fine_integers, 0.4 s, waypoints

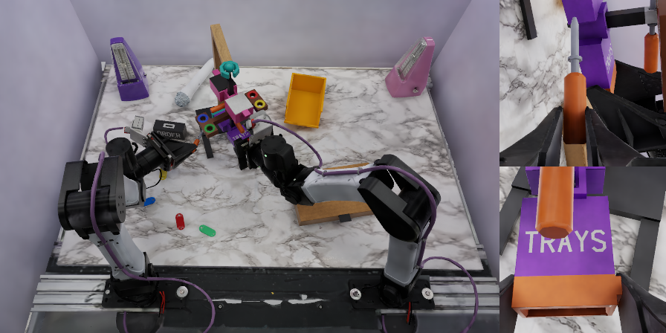R 375 60 107, 83 50 -26, 52 -85 2, 55. L 359 210 112, 72 -68 -13, -6 -25 97, 13. Camera -175 60 936, 50 -1 -87, 0 -100 1
37488,6014,10740,-21831,-6283,-16846,5498,35901,21003,11209,16845,5081,7641,1251

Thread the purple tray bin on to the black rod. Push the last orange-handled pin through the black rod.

37581,6033,13253,-21391,-5893,-17241,4263,35916,21005,11218,16845,5080,7643,0
